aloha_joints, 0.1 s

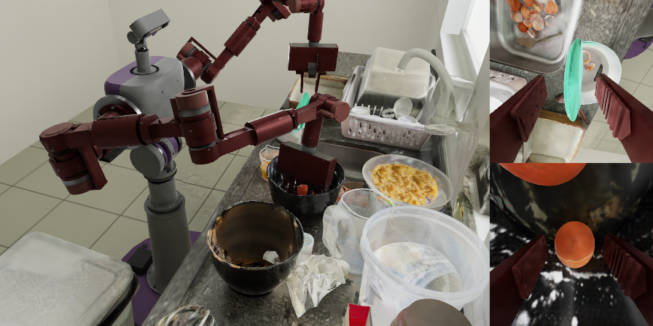R joints 13 96 -7 -46 98 106 -19, 543 -113 228, -5 -25 -97, 94 -34 4, 50. L joints -54 57 30 -92 -133 93 24, 470 303 399, 0 -1 -100, -95 -30 1, 44. Camera 699 -1010 975, -28 78 -56, 94 34 0
[-0.936, 1.002, 0.528, -1.602, -2.329, 1.628, 0.424, 0.48, 0.222, 1.677, -0.119, -0.806, 1.709, 1.849, -0.332, 0.54]

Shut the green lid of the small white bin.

[-0.936, 1.002, 0.528, -1.602, -2.329, 1.628, 0.424, 0.48, 0.253, 1.681, -0.101, -0.784, 1.720, 1.879, -0.348, 0.54]
